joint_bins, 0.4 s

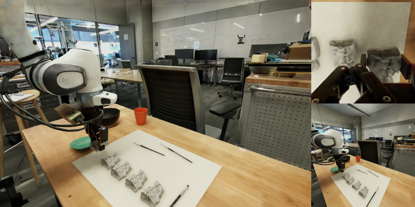R joints 7 14 -1 -143 1 158 4, 468 47 55, 0 0 -100, -2 100 0, 50. Camera 240 -468 387, 70 64 -31, 67 -74 -2

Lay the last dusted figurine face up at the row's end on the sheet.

129 128 127 128 129 128 128 28
